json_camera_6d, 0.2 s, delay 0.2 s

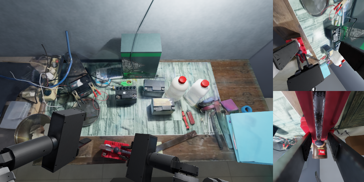R -55 261 607, -64 18 75, -22 89 -40, 31. L -175 138 527, 30 1 96, 23 -97 -6, 86. Camera 773, 1 -41 -91
{"right": {"position": [-0.055, 0.261, 0.607], "rotation": [0.734, 0.423, 0.531, -0.223, 0.889, -0.400], "gripper": 0.031}, "left": {"position": [-0.175, 0.138, 0.527], "rotation": [-0.927, -0.239, 0.290, 0.232, -0.971, -0.057], "gripper": 0.086}}

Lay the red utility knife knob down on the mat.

{"right": {"position": [-0.040, 0.230, 0.590], "rotation": [0.729, 0.427, 0.535, -0.222, 0.887, -0.405], "gripper": 0.000}, "left": {"position": [-0.172, 0.140, 0.529], "rotation": [-0.926, -0.237, 0.294, 0.232, -0.971, -0.050], "gripper": 0.086}}
